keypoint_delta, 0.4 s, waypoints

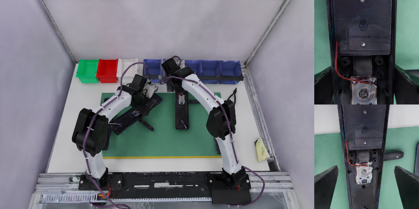R 141 850 571, 23 81 54, 97 -24 -6, 84. L -72 899 464, 29 92 28, 75 -4 -66, 74. Camera 972, 1 88 48, 100 -1 0

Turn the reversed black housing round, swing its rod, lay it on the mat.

R500500500496501500504499500 L514470484448492593487490494
